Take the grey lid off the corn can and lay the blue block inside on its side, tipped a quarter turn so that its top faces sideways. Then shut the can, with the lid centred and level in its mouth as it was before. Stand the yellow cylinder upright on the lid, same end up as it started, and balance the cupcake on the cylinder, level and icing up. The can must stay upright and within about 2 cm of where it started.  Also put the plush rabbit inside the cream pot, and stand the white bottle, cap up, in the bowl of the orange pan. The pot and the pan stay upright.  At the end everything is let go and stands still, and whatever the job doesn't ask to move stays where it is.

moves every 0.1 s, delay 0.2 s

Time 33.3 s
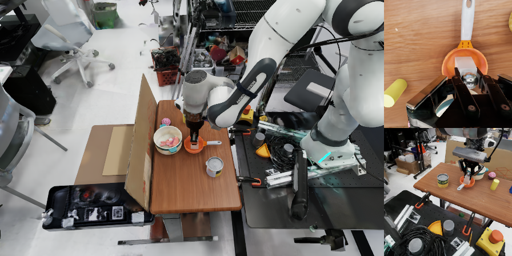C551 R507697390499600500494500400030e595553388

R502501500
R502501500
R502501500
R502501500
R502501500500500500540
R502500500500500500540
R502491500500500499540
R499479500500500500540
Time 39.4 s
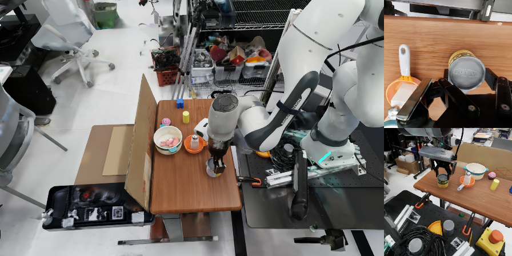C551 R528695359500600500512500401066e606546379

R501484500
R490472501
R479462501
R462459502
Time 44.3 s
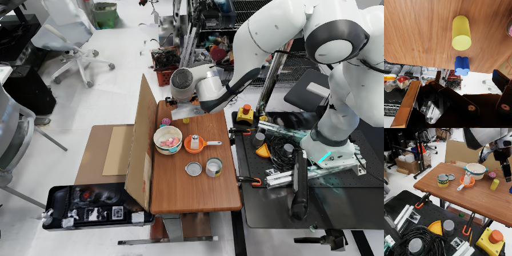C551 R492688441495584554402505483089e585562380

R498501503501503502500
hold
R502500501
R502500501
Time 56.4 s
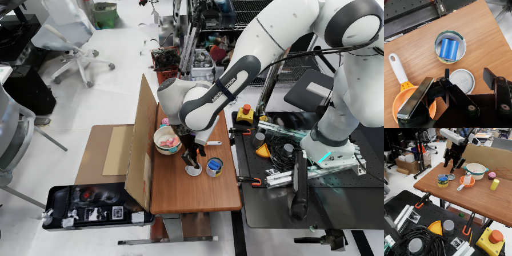C551 R512691359529593478462490408063e589558382

R490517505512488520500
R493517504508493514500
R497510503505497509500
R497505503503500505500
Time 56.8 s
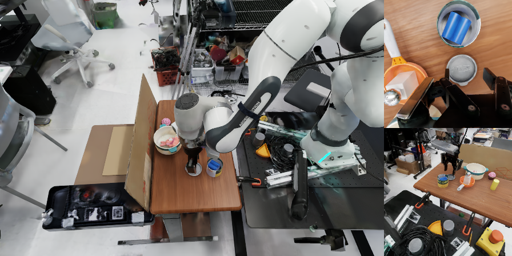C551 R508698360506600497482498402063e592556377

R496502501501501504500
R496501500500502503500
R496501500500502503500
R497501500500502503500
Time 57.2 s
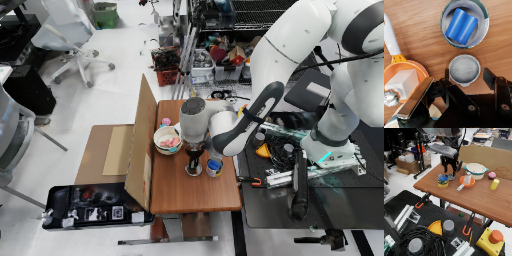C551 R508700360503600500485500401063e592556376

hold
hold
hold
hold
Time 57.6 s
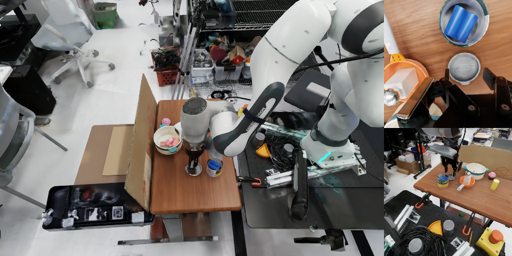C551 R507700360500600500484500401063e592556376

hold
hold
R500508500500500500526
R500517500500500499526
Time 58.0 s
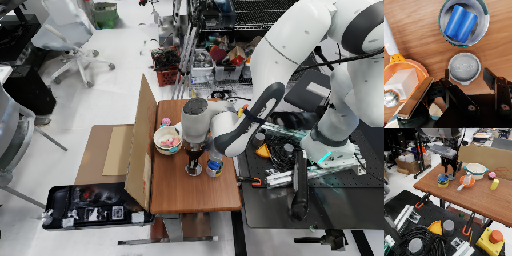C551 R507700360500600500483500401063e592556376

R500522500500500499524
R499526500500500499514
R498520500500500500505
R496513500
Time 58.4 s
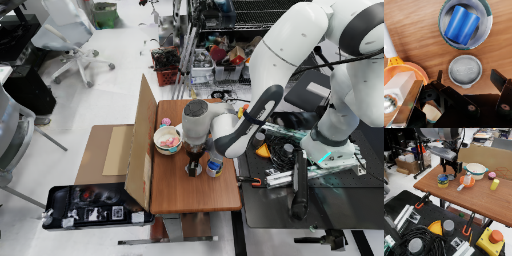C551 R508703360500600500483500401086e591557375

R495506500
R495502500
R495501500
R495501500
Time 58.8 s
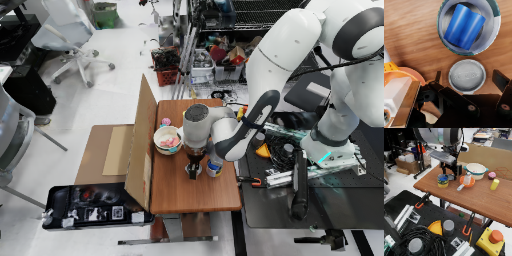C551 R508707360500600500483500401089e588559375

R495502500
R496502500
R498503501
R499502501
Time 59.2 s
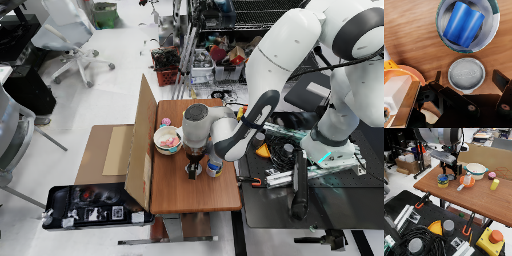C551 R507707360500600500483500401089e588559375

hold
hold
hold
hold
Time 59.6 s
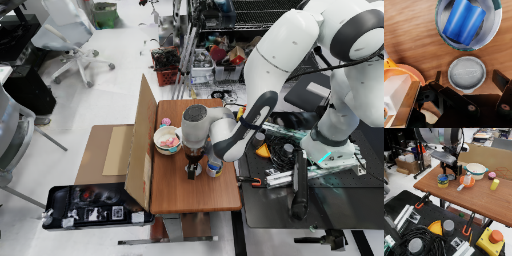C551 R506708360500600500483500401089e587560375

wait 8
R501499500500500500460
R501499500500500500460
R501499500500500500460
R501499500500500500460
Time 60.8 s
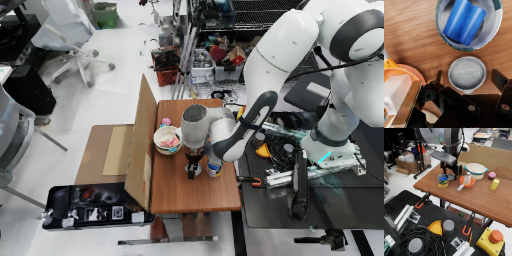C551 R507708361500600500483500401081e587560375

R501499500500500500460
R501499500500500500460
R501487500500500500460
R501474500
